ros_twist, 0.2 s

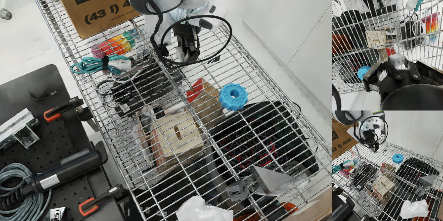R 677 147 74, 0 1 -100, 16 99 1, 50. Camera 425 -248 703, 18 37 -91, 90 -44 0

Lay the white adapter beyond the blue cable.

twist: {linear: {x: 0.052, y: 0.135, z: -0.004}, angular: {x: -0.03, y: 0.01, z: 0.03}}
gripper: {position: 0.010}
